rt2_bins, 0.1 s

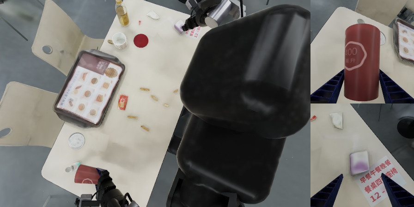R 236 -536 76, 51 -28 -82, -49 -87 -1, 84. L 330 402 112, 76 -6 -65, 20 -92 33, 70. Camera 161 97 928, 7 -15 -99, -92 -40 0

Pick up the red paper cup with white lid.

0 128 128 128 128 128 128 50 126 128 127 157 128 103 88
